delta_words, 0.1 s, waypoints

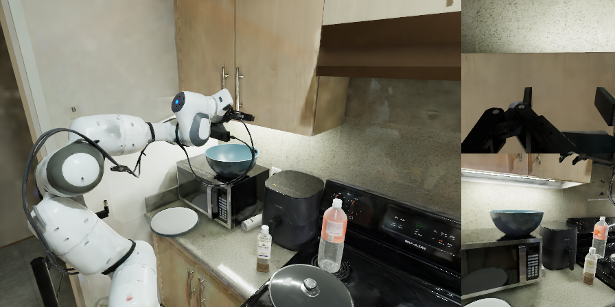R 64 216 1053, 68 28 68, -70 0 71, 68. Camera 858, 0 33 94, 100 0 0

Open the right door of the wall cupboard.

R left 13 up 23 away 12 cw 1 tipleft 2 open 1
